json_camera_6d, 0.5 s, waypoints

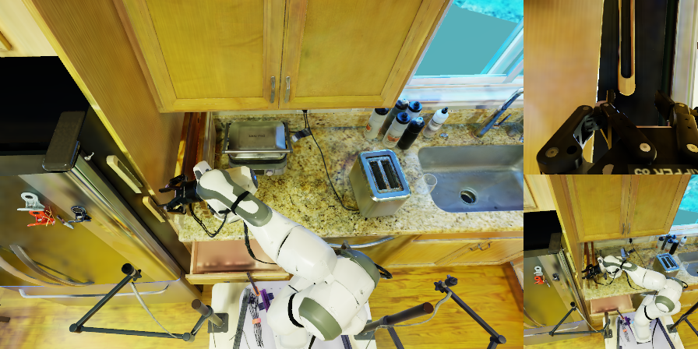R -341 83 1083, -93 21 30, 6 89 -45, 50. Camera 1414, 0 -51 -86
{"arm": {"position": [-0.341, 0.083, 1.083], "rotation": [0.365, 0.401, 0.840, 0.058, 0.891, -0.451], "gripper": 0.050}}

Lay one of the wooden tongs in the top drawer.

{"arm": {"position": [-0.382, 0.089, 1.100], "rotation": [0.375, 0.407, 0.833, 0.033, 0.892, -0.451], "gripper": 0.050}}
